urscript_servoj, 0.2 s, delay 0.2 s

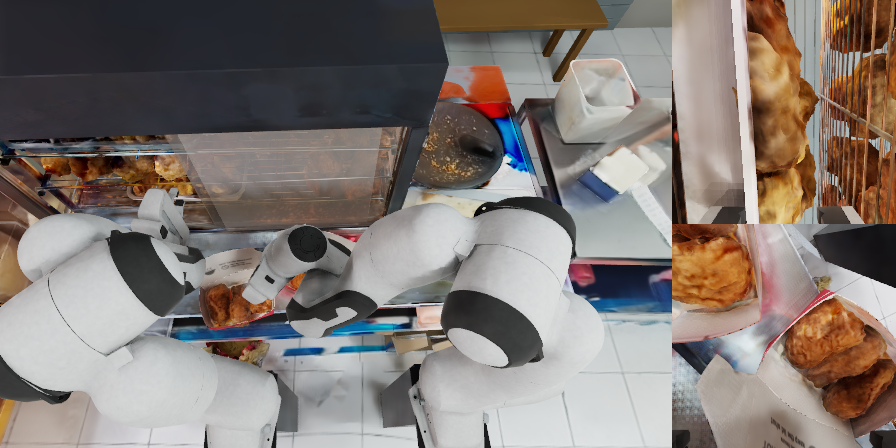R joints 4 5 50 -151 -9 180 -129, 280 175 190, 21 39 -90, -84 54 4, 78. L joints -16 -4 49 -159 -133 111 121, 451 401 241, 98 -17 -5, 5 -1 100, 31. Camera -82 33 1100, 46 -2 -89, -4 -100 1
servoj([0.0723, 0.0914, 0.8752, -2.6307, -0.1656, 3.1386, -2.2560]) # right
rq_move(0) # right
servoj([-0.2743, -0.0693, 0.8520, -2.7824, -2.3228, 1.9431, 2.1061]) # left
rq_move(155) # left

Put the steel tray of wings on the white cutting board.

rq_move(1) # right
servoj([-0.2790, -0.0497, 0.8505, -2.7740, -2.3340, 1.9259, 2.1023]) # left
rq_move(156) # left
